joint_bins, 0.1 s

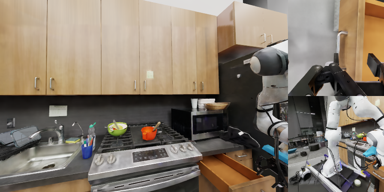R joints -22 13 -51 -149 64 134 -19, 179 -353 154, 44 18 -88, 86 -36 36, 53. Camera 173 474 605, 80 -60 3, -60 -80 -1

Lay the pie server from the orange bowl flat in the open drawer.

128 111 138 124 104 134 148 151
